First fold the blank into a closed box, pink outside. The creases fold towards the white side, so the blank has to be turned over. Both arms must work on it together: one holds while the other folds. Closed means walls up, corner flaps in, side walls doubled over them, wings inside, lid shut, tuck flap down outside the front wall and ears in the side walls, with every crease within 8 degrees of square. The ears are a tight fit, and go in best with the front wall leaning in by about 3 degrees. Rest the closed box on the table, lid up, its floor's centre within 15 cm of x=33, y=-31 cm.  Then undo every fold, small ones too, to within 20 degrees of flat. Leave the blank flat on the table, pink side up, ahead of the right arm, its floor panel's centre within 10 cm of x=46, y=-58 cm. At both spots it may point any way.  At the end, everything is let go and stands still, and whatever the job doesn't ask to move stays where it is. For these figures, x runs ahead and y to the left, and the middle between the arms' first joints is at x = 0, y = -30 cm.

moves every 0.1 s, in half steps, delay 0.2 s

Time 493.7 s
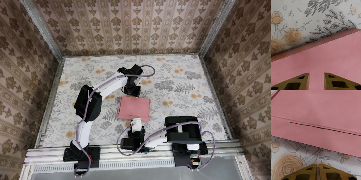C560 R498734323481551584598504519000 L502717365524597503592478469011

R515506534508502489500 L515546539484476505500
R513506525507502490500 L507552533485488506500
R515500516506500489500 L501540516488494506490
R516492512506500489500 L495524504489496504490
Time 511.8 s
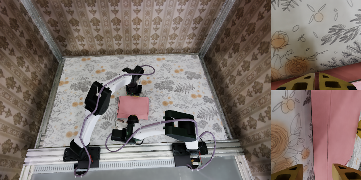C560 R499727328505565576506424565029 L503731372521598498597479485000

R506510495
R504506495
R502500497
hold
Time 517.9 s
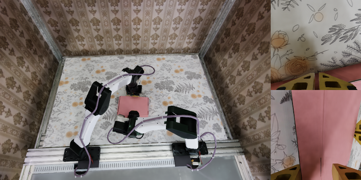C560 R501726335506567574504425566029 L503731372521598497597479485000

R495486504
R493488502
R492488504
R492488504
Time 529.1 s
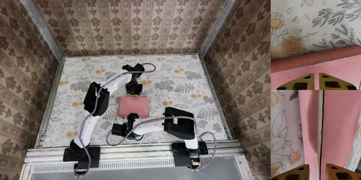C560 R500726331508566574503425566015 L504722369522597494596477485000

R536468479491520541500 L437486487535534497500
R536484479488520546500 L444468501548540489500
R524494478486522552504 L455454523559544482514
R518498479482522557500 L457458533563544480506
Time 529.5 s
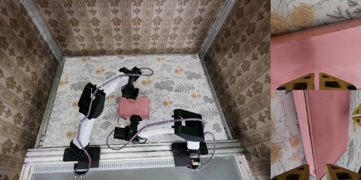C560 R505720327504567574518426565015 L494723357518598489594480474000

R514496481483522560500 L457464530563544483505
R512494481483522562500 L455470526562546484500
R510494480483522562500 L455468526562546484505
R507494480483522562500 L455466526562546484500
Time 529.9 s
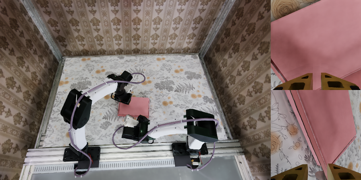C560 R511721326496570571542436565019 L485720351524597500585479452006

R507494480483522562500 L456464525562546484505
R507494480483522562500 L457464520562546484500
R507494480483520562500 L460464517559548485505
R506494482483520562500 L459464514558548483500
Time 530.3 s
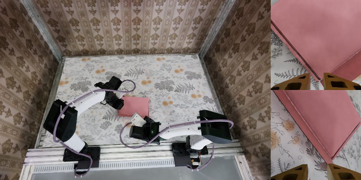C560 R516721324487571570564452561019 L474718345529595511573485433011

R506494482483520562500 L474472515555542477505
R503492482483520562500 L488482513551536469500
R503492482483520562500 L499490512548532463505
R503490482483520562500 L504490515549528459500
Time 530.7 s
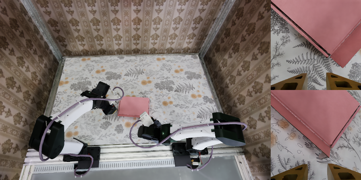C560 R521722322478569569578470555019 L466718341537591517560490421016

R502496491482500547500 L505484516551528456507
R500502500484480531500 L507480518551528456505
R499506504488462519500 L505476516552528454508
R490508500492446511500 L505476514554528455506
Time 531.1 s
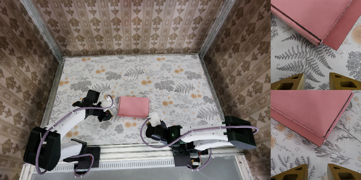C560 R525723322469567568588492547019 L463722335553583519551487415024

R480504493494442508500 L512484517551526463508
R471498488497444508500 L519490524547524471505
R465492483498448509500 L521492531544520475500
R465490483500452510500 L516496535540514480500
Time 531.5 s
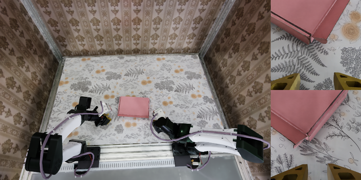C560 R532726326460570560582498558019 L463725331570568521540487409035

R466488485500460510500 L512494534536512485500
R470488487502460511500 L508486536534508488506
R473486489502460511500 L503482535532506491506
R476488492502458511500 L501482531529504495500
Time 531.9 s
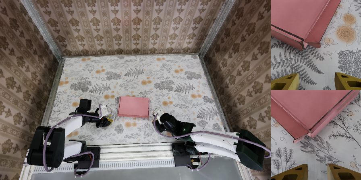C560 R532728326454572553574499567019 L465727331575563520535488407037

R473486492503456512500 L501484528526502495500
R470484487503460512500 L499486527524502495500
R465482483505466514500 L499488527524502495500
R463480482505470514500 L501488526521502496500
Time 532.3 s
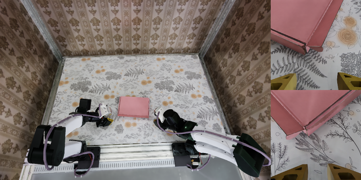C560 R534729328451573548570500572019 L465726332576561521534490406040

R465480486506476512500 L500488523520500497500
R468480489506480512500 L501488518516500499500
R470480490506482512500 L501490516511500498500
R474482491504484511505 L500492513508500499500
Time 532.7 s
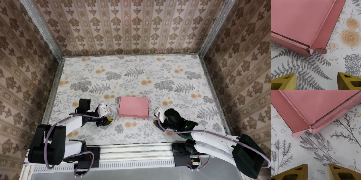C560 R533729327447572545564500577019 L465726333577558524533496406040

R480486493503490510505 L500494507
R488490496501494506500
R494494498
R497498498
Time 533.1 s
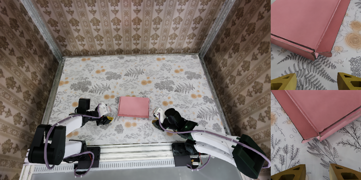C560 R531727327441569543560501580023 L465725335578557527533500405040

hold
hold
hold
hold
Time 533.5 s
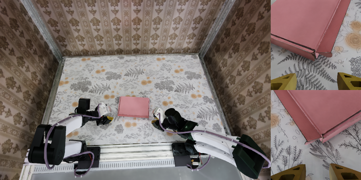C560 R530727326441569542559502581023 L465725335578557527533500405040

hold
R500498497503514502500 L500500493499486502500
R498496493505526504500 L502498487496472502500
R500498493506538505500 L502498484498460503500
R509502502506550505500 L500496493498452503500
R517504510506558505500 L496498502495446504500
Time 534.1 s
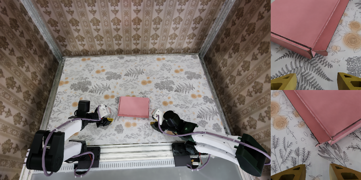C560 R527726322440567544560501580023 L466724331576557532539500408040

R519502514508562506500 L491500506493440502500
R521500518508566509500 L488500509493438502495
R521496518510566510500 L484502508492434504495
R511490528514570511500 L478508506491432506494
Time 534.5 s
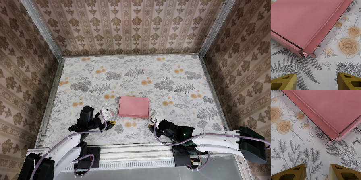C560 R526727319448565555573500569023 L468723328569557545554501416039

R498486536518574513500 L472512504491430506500
R490484540521576516500 L472520514495424504495
R493488540522576514500 L475524526499418502500
R503484532519558514500 L473516532503432500500
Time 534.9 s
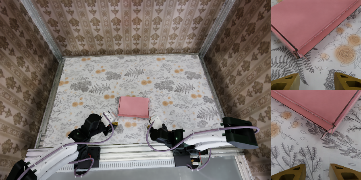C560 R524730319465564569588497547023 L471722324559558556569500427032

R510488530520552510500 L476500542512432494500
R521494526519548502500 L485480546521436486500
R520502523518546496500 L501472541523442482500
R523498520516536495500 L503474540522442484500
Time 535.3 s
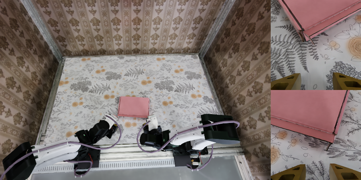C560 R519729322478558578597504525023 L469729324541564565583503445030

R531494516516524492500 L509462542526442479500
R536494515514516488500 L519454542528444476500
R533494513514510485500 L520450540527452475500
R529494512512508484500 L512452534524462478500
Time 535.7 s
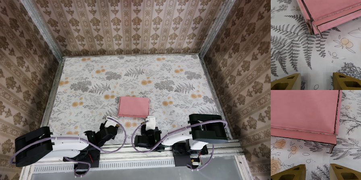C560 R518730322484557581599507514023 L468733325527564572591508459030

R526494512512508484500 L504456528522472481500
R524496511511506486500 L503464522518480486500
R520496507508504489500 L503468520516484489500
R514498505505502494500 L504470518514486491500
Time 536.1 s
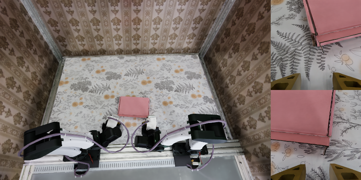C560 R519729323488555583599505511023 L470731327521559578595505470030

R509500502 L504474515512488494500
L502480511511492496500
L497488508506494499500
L495496504
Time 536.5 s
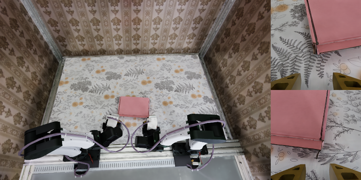C560 R521729324491552585600501510023 L471728329520554581597501475030

L496500502
hold
hold
hold
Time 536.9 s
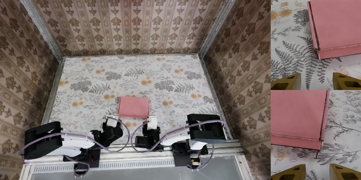C560 R521729324491552585600501510023 L471727330519553583597501477030

L498504499
L497504498
L497504498
L497504498
L498502499
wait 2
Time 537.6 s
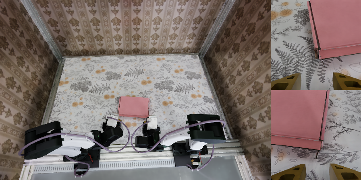C560 R521729324491552585600501510023 L471727329518553583597502477030

hold
hold
hold
R500500507500510493500 L509498504504490505500
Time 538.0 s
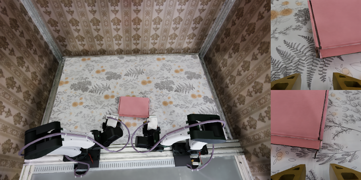C560 R522729324492552585600500510023 L470727329518554583597503477030

R498500506500510493500 L509498504504490505500
R498496506500508493500 L504500505504492505500
R499490504501506498500 L489502502503494502500
R501490506 L484506501504494505500
R498490506 L484506501502494504500
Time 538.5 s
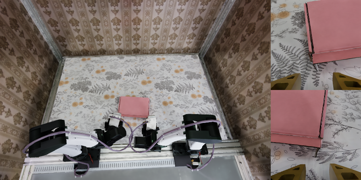C560 R522730324495553585600497508023 L473726330516553583598504479030

R496488505 L486506499502494504500
R495490504 L488506499
R499494504 L491506498
R502496504 L494506498
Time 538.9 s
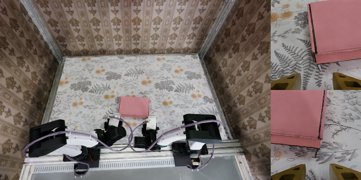C560 R521729324496553585600498507023 L472726330514553584598504481030

R503498502 L497504498
R502498504 L498504499
R500498503
hold
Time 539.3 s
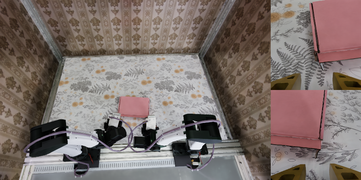C560 R521729324496553585600497506023 L471727330513552584598505482030

hold
hold
hold
hold
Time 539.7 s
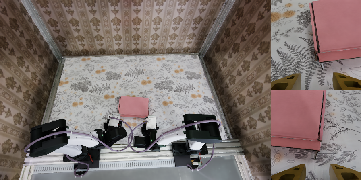C560 R521729324497553585600497506023 L471727330513553584598505482030

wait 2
R498504509502502504500 L502506507501500496500
R499506514505502506500 L508508513502498494500
R498508516505502506500 L510506513502498491500
R501510516503502502500 L515500516502498494500
R505514514502500494500 L514496518502498497500
R506514512500500490500 L511498518
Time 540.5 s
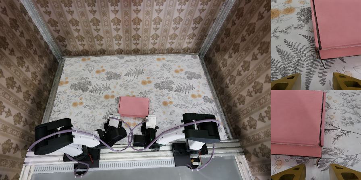C560 R521729326497551586600501503023 L471729331511553584598506483030

R506514512501500488500 L516494522504498501500
R502510514500500490500 L520490523504498501500
R496506512499500492500 L523488522
R492502507 L523482520505500496500
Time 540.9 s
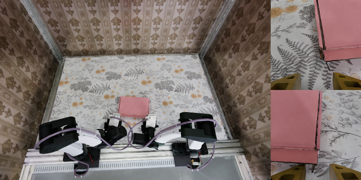C560 R523731329502551586600496501023 L470732332508554584598510484030

R490502503 L521482516505500494500
R497504500 L519482514505500494500
R497504500 L518482513505500494500
L518482513504500495500
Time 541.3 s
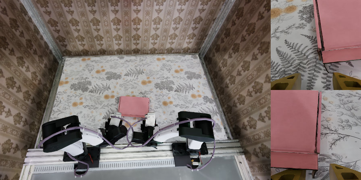C560 R522731330503551586600495500023 L470732333507554584598511485030

R497502500 L517484510504500495500
L512490507
L505496504
hold
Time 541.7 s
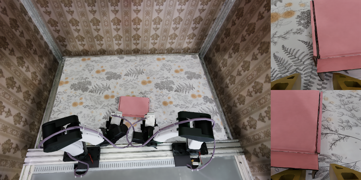C560 R522731330503551586600493501023 L473730334508552585598509485030

hold
hold
hold
hold
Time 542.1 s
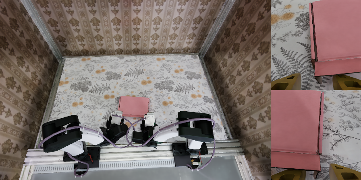C560 R521731330502551586600494501023 L473730335508552585598509485030

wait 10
R506502499 L497500500
R508502499 L494500501
R508502499 L496500499
R504498498 L497500498
L497500498
L497500498
L497500498
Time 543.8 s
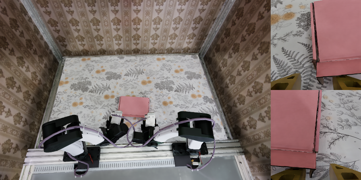C560 R523732330503551586600492501023 L473730335508552585598509485030

L497500498
hold
L497500498
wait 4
R500500500501500498476 L501502498500500500471
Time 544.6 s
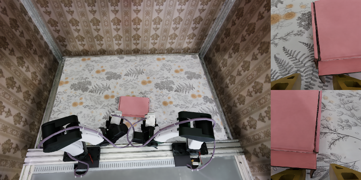C560 R522731330502551586600493501023 L472729335508552585598509485030

R502500501501500498476 L501502498500500500471
R502500501501500498492 L501502498500500500489
R504502501 L497502500
hold
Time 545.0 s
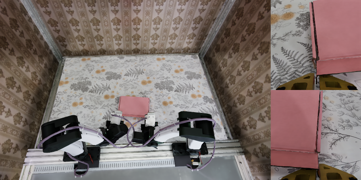C560 R522731330502551586600494501000 L473729335509552585598509485001

hold
hold
hold
hold
L497502500
L497502500
L497502500
L496500502
L494500501
L497500500
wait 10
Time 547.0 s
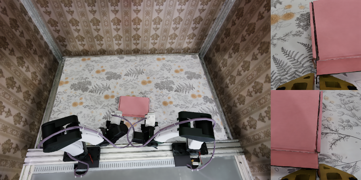C560 R522731330502551586600494501000 L473729335509551585598509485000

R503500500500500500520 L497502500499500502520
R503500500500500500520 L498502499499500502520
R500500500500500500514 L500502500498500499515
R487496500 L508500499498502496500
R484494501500500507500 L511500498498504493500
R484494501500500507500 L511500498498504493500
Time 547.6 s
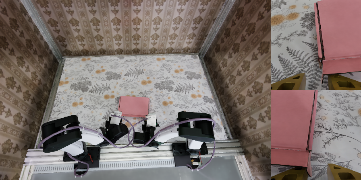C560 R525732330504550586600491501019 L471729335506551586598512486020

R484494501500500507500 L511500498498504493500
R484494501498500506500 L510500500498504493500
R486494499 L508500499499502494500
R490498500 L507498500
L504500501
hold
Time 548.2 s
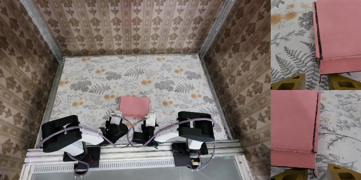C560 R523731330503550587600493501019 L472730335507551585598510486020

hold
hold
hold
L497502498
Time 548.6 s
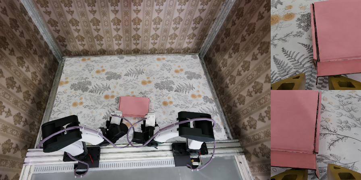C560 R523731330503550586600493501019 L473729335508551586599509485020

hold
hold
hold
R499496494501498506500 L498498493498502499500
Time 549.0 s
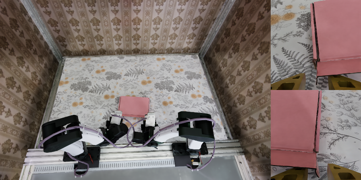C560 R522732330503551586600493501019 L473729335508551585599509485020

R498492489501496508500 L497494488498504493500
R498490483502494511500 L496492482497506490500
R498488479501494516500 L498488479498506486500
R498490476500492513500 L502488477497508490500
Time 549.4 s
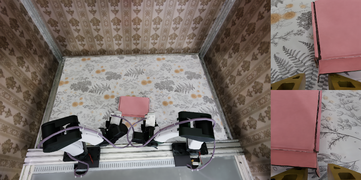C560 R522731329502551586600494502019 L471729334509551585599507485020

R500492477500494510500 L502490477496508495500
R500494477498494509500 L500492477496508499500
R504494478498492506500 L498496476494510501500
R510496477498492503500 L494498475495510504500
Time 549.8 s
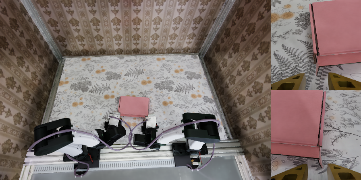C560 R521729326496551586600499506019 L472727332515551585598502482020

R512498484 L493500482495508504500
R511502488 L494502488496504505500
R513504492 L496504492
R513504492 L496504492
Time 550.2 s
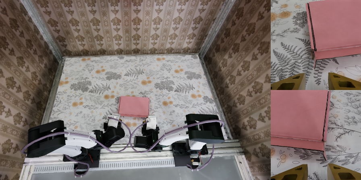C560 R520728324492551585600501509019 L472726330517552584598502479020

R512502494 L498502493
R512502494 L499500494
R511502496 L499500494
R507500498 L501498498
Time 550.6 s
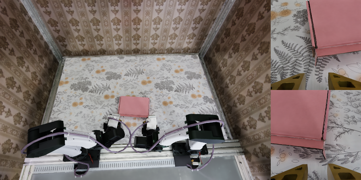C560 R521729324492552585600501509019 L472727329517553583598503478020

L501496498
hold
hold
hold
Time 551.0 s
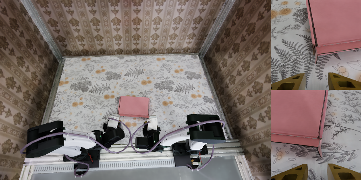C560 R522729324492552585600500509019 L471727328517553583597503478020

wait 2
R506498495497488498500 L501482498493500500500
R512494491492474497500 L501466496486502502500
R513490490490462497500 L504450495482502501500
R500486487490456500500 L502448494478500506500
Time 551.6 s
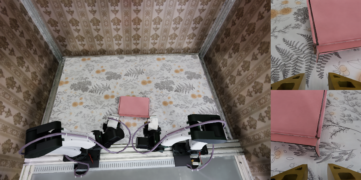C560 R525729323490553584599499512019 L471725328518555582597503477020

R490486487491452498500 L494476498474514515500
R490488490491450496500 L493500502472528521500
R487494500492450494494 L496512505473540522506
R484498508492448494494 L513508502474552521506
